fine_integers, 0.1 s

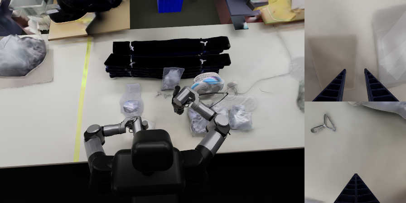R 391 -224 114, -1 -1 -100, -94 -34 1, 0. L 246 49 20, 1 -1 -100, 84 -54 1, 36. Camera 20 -28 1292, 37 -2 -93, -6 -100 -1
39057,-22368,11372,25660,-17983,-17,0,24636,4868,1955,27508,14982,62,3628

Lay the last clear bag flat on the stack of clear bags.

39051,-22353,11374,25668,-17974,-16,0,24523,4857,1271,27526,15002,11,3646
